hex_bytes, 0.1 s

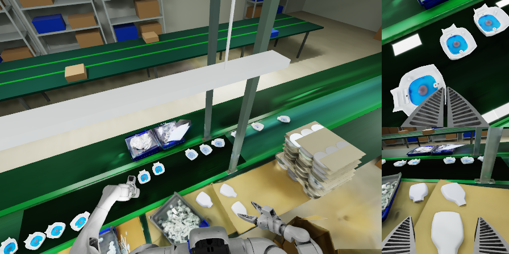R 322 1178 416, -54 57 62, 80 11 59, 119. L -419 1231 557, -12 91 40, 99 12 2, 3. Camera 1300, -1 72 70, 100 2 0

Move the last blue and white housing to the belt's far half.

8008008008008008000008B28598037B78468D1FFF
